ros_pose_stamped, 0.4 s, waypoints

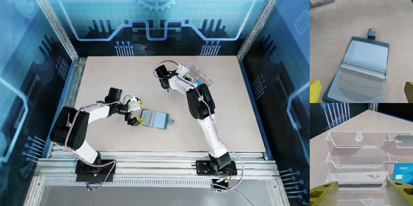R 527 -184 89, 58 -73 -37, -78 -63 3, 53. L 273 78 87, 6 -86 -51, -100 -8 1, 93. Camera -159 -6 953, 50 1 -87, 1 -100 -1
right_pose: {position: {x: 0.5272, y: -0.1844, z: 0.0886}, orientation: {x: 0.750, y: -0.346, z: 0.503, w: 0.254}}
right_gripper: {position: 0.0532}
left_pose: {position: {x: 0.2729, y: 0.0782, z: 0.0871}, orientation: {x: 0.639, y: -0.588, z: 0.361, w: 0.340}}
left_gripper: {position: 0.0929}

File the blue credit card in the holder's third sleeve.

right_pose: {position: {x: 0.5022, y: -0.1960, z: 0.1127}, orientation: {x: 0.857, y: -0.131, z: 0.434, w: 0.244}}
right_gripper: {position: 0.0190}
left_pose: {position: {x: 0.2731, y: 0.0783, z: 0.0870}, orientation: {x: 0.639, y: -0.588, z: 0.361, w: 0.340}}
left_gripper: {position: 0.0933}
